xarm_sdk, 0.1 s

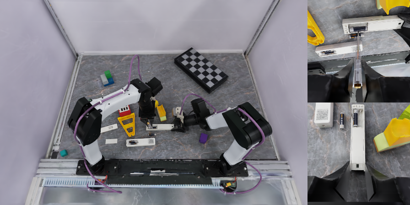R 213 -62 21, -1 90 -44, 100 1 0, 29. L 198 54 107, -5 -13 -99, -2 -99 13, 13. Camera -161 7 953, 49 3 -87, 1 -100 -3
right.set_servo_cartesian([213.0, -61.6, 21.5, 179.9, -63.6, 90.7])
right.set_gripper_position(293)
left.set_servo_cartesian([197.5, 54.3, 107.5, 172.3, 2.7, -1.4])
left.set_gripper_position(136)

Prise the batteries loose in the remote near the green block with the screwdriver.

right.set_servo_cartesian([213.1, -61.5, 21.5, 180.0, -63.6, 90.6])
right.set_gripper_position(181)
left.set_servo_cartesian([187.6, 55.7, 106.3, 173.4, -1.7, -0.9])
left.set_gripper_position(0)
